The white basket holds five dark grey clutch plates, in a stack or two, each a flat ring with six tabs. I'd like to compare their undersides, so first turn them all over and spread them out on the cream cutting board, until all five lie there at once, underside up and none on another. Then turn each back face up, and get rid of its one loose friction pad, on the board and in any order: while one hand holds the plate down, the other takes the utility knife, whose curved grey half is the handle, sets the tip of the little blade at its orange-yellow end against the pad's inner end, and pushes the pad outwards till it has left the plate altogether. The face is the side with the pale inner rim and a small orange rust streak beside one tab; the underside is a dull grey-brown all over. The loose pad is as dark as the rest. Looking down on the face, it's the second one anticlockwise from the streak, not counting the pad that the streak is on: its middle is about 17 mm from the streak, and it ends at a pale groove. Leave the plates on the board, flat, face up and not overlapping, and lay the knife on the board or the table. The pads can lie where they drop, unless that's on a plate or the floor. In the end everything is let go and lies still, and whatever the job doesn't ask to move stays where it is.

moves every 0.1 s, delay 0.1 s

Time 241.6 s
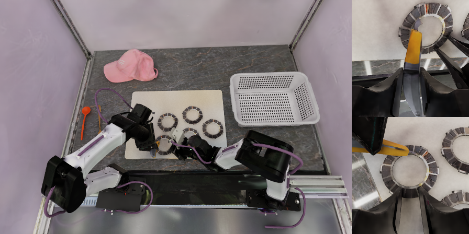C563 R478728330419541542546500589026 L461720326522596516595475517025

R506510497498500497500 L491501512505496505490
R506511497498500496500 L491501512505496505490
R506510497498500496500 L491501512505496505490
R506510497498500496500 L491501512505496505490
R506510497498500497500 L491501512505496505490
R506510497498500496500 L491501511505496505490
R506511497498500496500 L492501510505497505490
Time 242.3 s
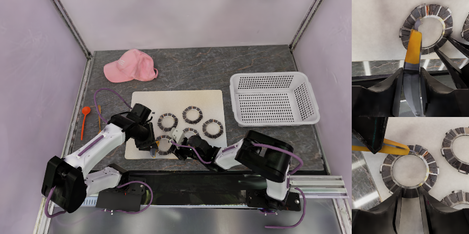C563 R478728330419541542546500589026 L460720328520596519595477519025

R506511497498500496500 L499500502
R506510497498500497500 L505499494498502498490
R505510497498500497500 L506499491496502497490
R506510497498500496500 L507499491496502496490
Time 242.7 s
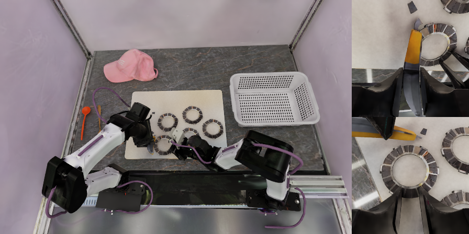C563 R478728330419541542546500589026 L457720331514596525596481521025

R506510497498500496500 L505499492496502497490
R505510497498500497500 L504500493497501497490
R505510497498500497500 L503500494497501498490
R505510497498500497500 L502500495
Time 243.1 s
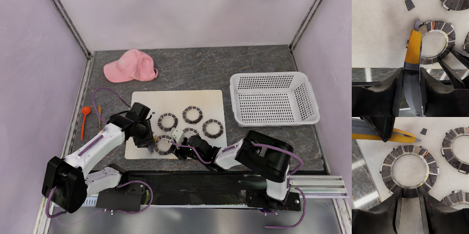C563 R478728330419541542546500589026 L458720331516596524596479521025

R506510497498500497500 L501500496
R506510497498500497500
R506510497498500497500
R506510497498500497500
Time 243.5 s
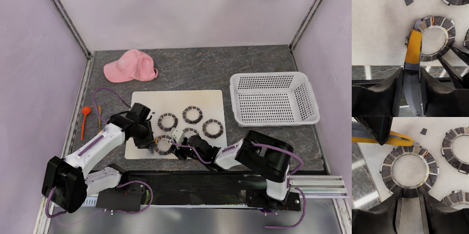C563 R478728330419541542546500589026 L459720329517596522596479520025

R505510497498500497500
R506510497498500497500
R502503499500500499500 L500497501
R499496501502500502500 L500494500
R494485504504500507500 L500487500
R489474507506500511500 L501480501
R486467509508500514500 L502473504
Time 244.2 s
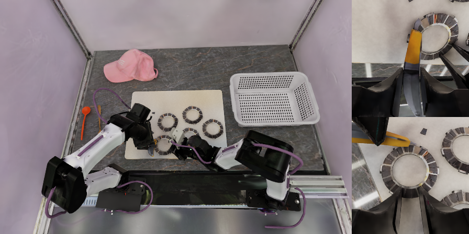C563 R478728330419541542546500589026 L458719328516597519596480521025

R484461510509500516500 L503468507
R484462510509500516500 L502471506
R484462510509500516500 L501475503
R484462510509500516500 L500483502
